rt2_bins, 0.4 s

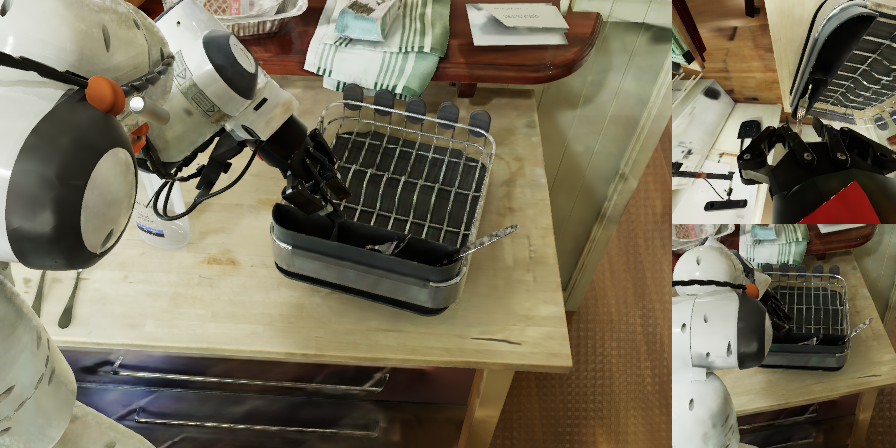R 489 -76 251, 4 -63 -77, 96 23 -14, 47. Camera -130 -340 1050, 57 25 -78, 40 -92 0

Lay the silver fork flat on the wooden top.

0 135 111 125 121 117 115 123
